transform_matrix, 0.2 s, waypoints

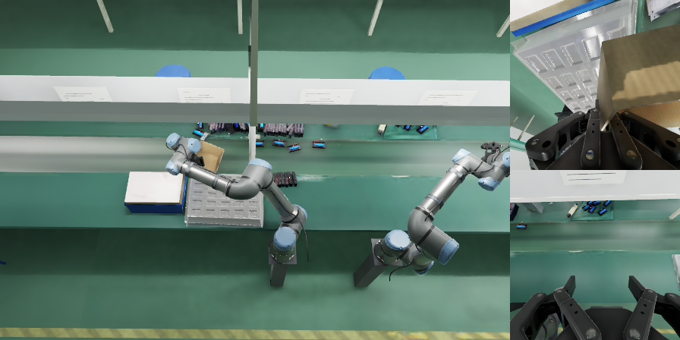R 307 -655 510, 46 1 -89, 0 -100 -1, 87. L 388 769 229, -19 -47 -86, 96 -26 -7, 7. Camera -759 472 2286, 50 0 -87, 1 -100 1
right matrix: 0.886 -0.001 0.463 0.307 -0.008 -1.000 0.013 -0.655 0.463 -0.015 -0.886 0.510; gripper: 0.087
left matrix: 0.196 0.962 -0.189 0.388 0.843 -0.264 -0.468 0.769 -0.500 -0.068 -0.863 0.229; gripper: 0.007

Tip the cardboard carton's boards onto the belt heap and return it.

right matrix: 0.886 -0.002 0.464 0.307 -0.008 -1.000 0.012 -0.655 0.464 -0.014 -0.886 0.510
left matrix: 0.208 0.972 -0.107 0.386 0.765 -0.230 -0.601 0.764 -0.609 0.043 -0.792 0.233
